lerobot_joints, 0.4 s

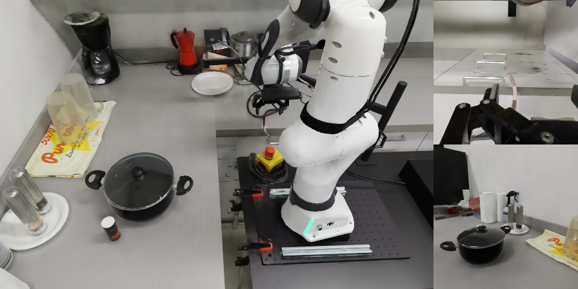R joints -73 3 -11 -150 1 155 7, 43 -435 161, -1 0 -100, 100 0 -1, 88. Camera 299 528 929, -3 -72 -70, -100 4 0
{"j1.pos": -72.6, "j2.pos": 3.5, "j3.pos": -11.2, "j4.pos": -149.8, "j5.pos": 1.5, "j6.pos": 154.9, "j7.pos": 6.9, "grip.pos": 100}

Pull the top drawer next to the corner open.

{"j1.pos": -72.9, "j2.pos": 4.1, "j3.pos": -11.0, "j4.pos": -149.8, "j5.pos": 2.0, "j6.pos": 155.5, "j7.pos": 6.4, "grip.pos": 95}
